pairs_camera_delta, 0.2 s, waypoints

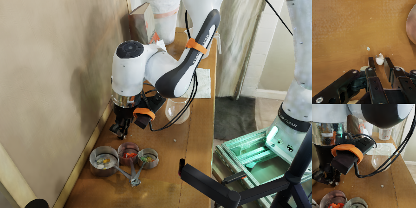R -114 102 916, -15 71 69, -45 57 -69, 21. Camera 680, 0 -77 -64

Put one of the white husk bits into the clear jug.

position x=+7 y=-7 z=-4 rotation rx=-0.5 ry=+0.7 rz=-0.2 grip=+13
